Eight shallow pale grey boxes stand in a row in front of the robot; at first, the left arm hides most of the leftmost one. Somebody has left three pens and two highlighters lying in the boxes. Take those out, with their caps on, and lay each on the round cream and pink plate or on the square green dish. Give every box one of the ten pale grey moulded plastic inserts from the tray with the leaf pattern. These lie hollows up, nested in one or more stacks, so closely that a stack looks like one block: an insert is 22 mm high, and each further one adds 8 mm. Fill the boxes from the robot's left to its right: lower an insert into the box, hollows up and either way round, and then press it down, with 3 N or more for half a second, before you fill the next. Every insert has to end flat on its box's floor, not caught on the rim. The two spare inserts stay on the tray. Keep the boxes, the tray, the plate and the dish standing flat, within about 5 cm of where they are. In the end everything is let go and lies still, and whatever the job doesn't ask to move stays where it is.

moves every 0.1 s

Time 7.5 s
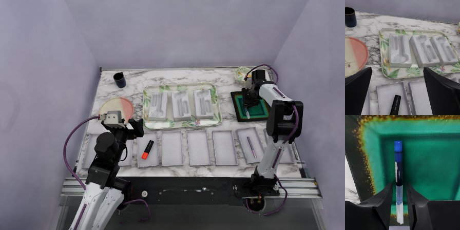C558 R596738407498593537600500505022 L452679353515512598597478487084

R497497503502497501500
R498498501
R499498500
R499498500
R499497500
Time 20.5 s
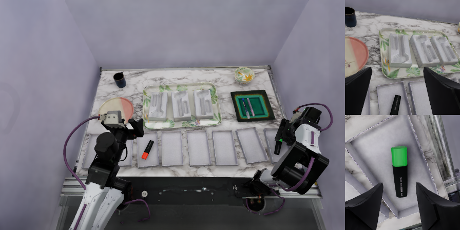C558 R629731350516592535590500457052 L452679353515512598597478487084

R496499495501496501500
R496499496501497501500
R497499496
R497499496
R497499496
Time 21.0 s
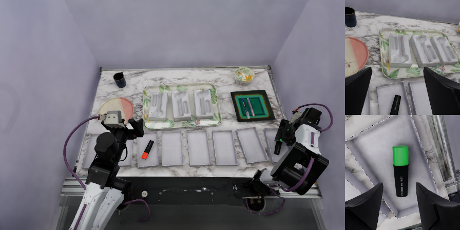C558 R629731350515592536591501459052 L452679353515512598597478487084

R497499497
R498500498
R498501498
R499501498
R499501498
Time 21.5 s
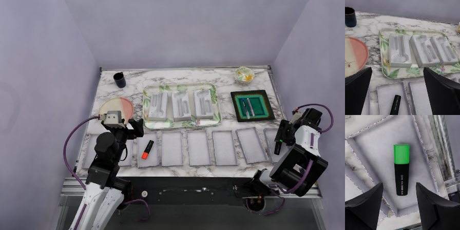C558 R628730350514592537592501460052 L452679353515512598597478487084

hold
hold
hold
hold
R506511504501500498500
R511521509502500497500
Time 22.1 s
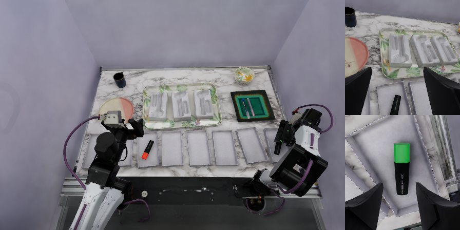C558 R628732349514592536592502460052 L452679353515512598597478487084

R513528509502499497500
R514529509502499497500
R511522507502499497500
R508516506502499497500
R504510505502499498492
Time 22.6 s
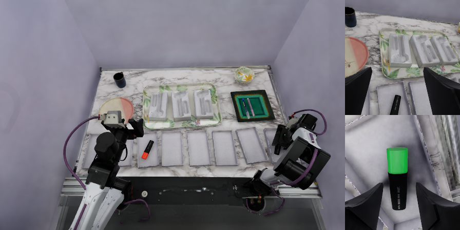C558 R629741348514593534592501460051 L452679353515512598597478487084

R503507504502499499492
R502504503502499499484
R499504504502499500488
R499504503502499500484
R498504503501499500484
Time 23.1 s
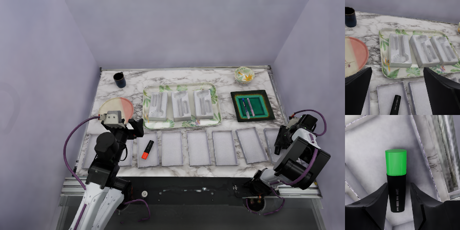C558 R630742349515592536592500460030 L452679353515512598597478487084

R498504502501499501484
R498504502501500501484
R498504502501500501492
R498504502500499501492
R500486505502499500492
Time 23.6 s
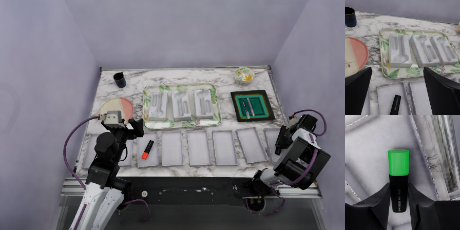C558 R630742349515592536592500461027 L452679353515512598597478487084

R502468507503499499490
R500449510502500498490
R500433515502500496490
R492448537501494498490
R480474553497489501490
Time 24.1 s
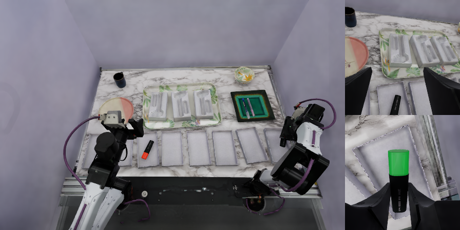C558 R630725356516590541594499465027 L452679353515512598597478487084

R473498567495484504490
R473508574495483504490
R477502579499484501490
R480492585502485499490
R480489587504484498490
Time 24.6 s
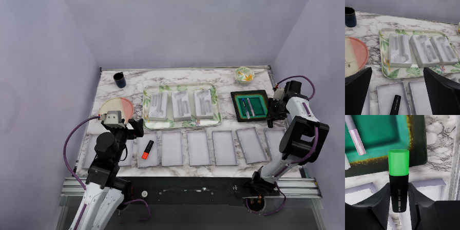C558 R620729381503593537599502488027 L452679353515512598597478487084

R479491585503484499490
R481503568501486499490
R483514553500488500490
R488523529499492500490
R493526515499495500490
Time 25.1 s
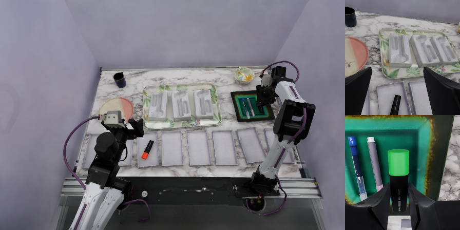C558 R613734407496593536600502504026 L452679353515512598597478487084

R497520510501497499490
R499516511504498499490
R498511510504498499514
R498507510503498499514
R498503510503498499512
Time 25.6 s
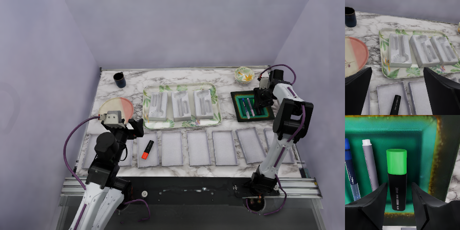C558 R613738407496593537600502505038 L452679353515512598597478487084

R498502509
R498502508
R498502507
R498502506
R497502504
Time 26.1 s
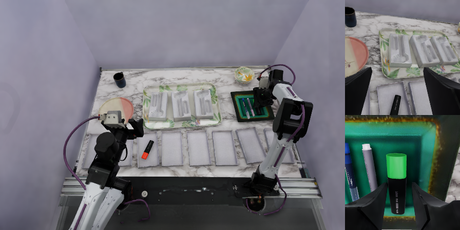C558 R613739408496592538600501506039 L452679353515512598597478487084

R498500503
R499498503
R500498502
R501498501
R501498501
R501498501
R501498501
R501498501
R501498501
R501498501
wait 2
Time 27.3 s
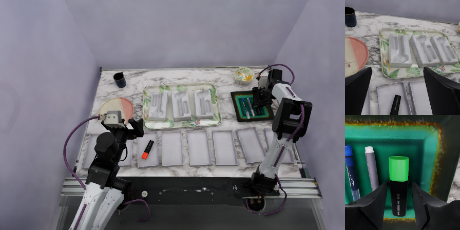C558 R613739409496592539600501507039 L452679353515512598597478487084

hold
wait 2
R501479501501500500500 L502509498495502502500
R501458503503500499500 L503519496490503504500
R501442501503500499500 L506541492479506510490
R499434496 L510559488469510514490
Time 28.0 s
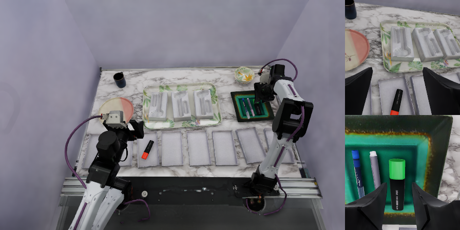C558 R613731412497591541600500507039 L452685353515522596597481489078

R497454489499500500500 L512572483461514518486
R496474486496500501500 L514577479457516520492
R496491485495500501500 L516578476456518520487
R496498487495500501500 L516576474456518520492
R497497491 L513567475461517518489
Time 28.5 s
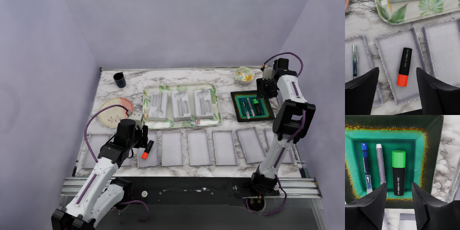C558 R613723411496592539600501507039 L456717346516574565598496480060

R498496494 L510557478465515515494
R499495496 L508537483476512510494
R499495496 L507520489484509506500
R499495497 L507503495493507502500
R499495498 L506496498497505500500
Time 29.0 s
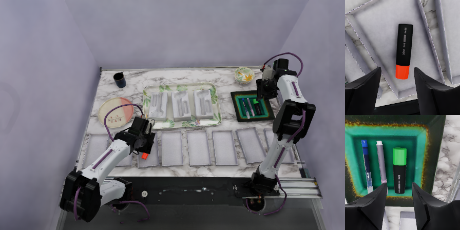C558 R613723410496593538600502507039 L457733341511592539596501471054

R499495499 L505493499499504500500
R500495500 L504493498499503500500
R500495501 L504493498499503499500
R500495501 L503494498499503499500
R500495501 L503495498
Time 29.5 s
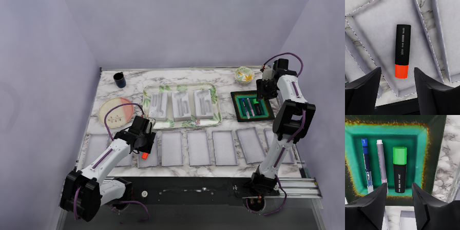C558 R613723409496593537600502507039 L458731341512592538595501470054

R500495501 L502497498
R500496501 L501499498
hold
hold
hold
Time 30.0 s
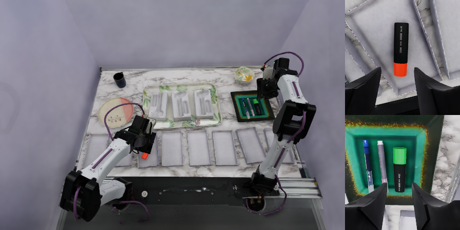C558 R613722410496592539600501507039 L458731340513592537595500468054

hold
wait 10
L502516504502501500500
L505531507504503500500
L505539506503503500500
L504539504501504501500
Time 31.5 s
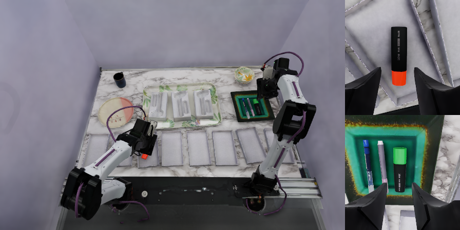C558 R613722410496592539600501507039 L459738341514592538594500466053

L502528504501502501500
L501521502501502500500
L499518497499501501495
L497518493497501502495
L497515495497501502492
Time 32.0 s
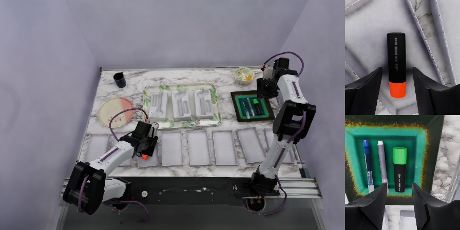C558 R613722410496592539600501507039 L460742342515591539594500465050

L497514496497501502494
L497513498497501502492
L497512499497500502489
L497512499497500502484
L496511498498500502484
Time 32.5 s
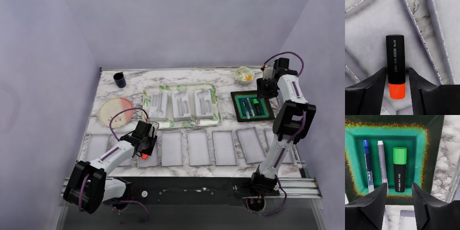C558 R613722410496592539600501507039 L461742342516591539593499464037

L496512497497500502484
L500500500500500500500
L500500500500500500504
hold
hold
